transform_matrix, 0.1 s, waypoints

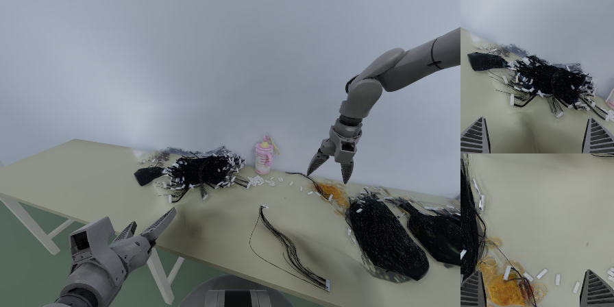R 406 -349 177, 14 -5 -99, 37 93 0, 119. L 214 250 176, 93 -2 -36, 11 -94 33, 119. Base. Camera -118 25 589, 86 0 -50, 0 -100 0
right matrix: -0.920 0.366 0.138 0.406 0.362 0.931 -0.054 -0.349 -0.148 0.000 -0.989 0.177; gripper: 0.119
left matrix: 0.346 0.106 0.932 0.214 0.349 -0.937 -0.023 0.250 0.871 0.333 -0.361 0.176; gripper: 0.119
base: 0.000 0.000 0.000

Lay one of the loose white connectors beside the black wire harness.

right matrix: -0.920 0.368 0.137 0.406 0.364 0.930 -0.051 -0.348 -0.146 0.003 -0.989 0.176
left matrix: 0.345 0.106 0.932 0.214 0.349 -0.937 -0.023 0.250 0.871 0.333 -0.361 0.176
base: 0.015 0.001 0.011
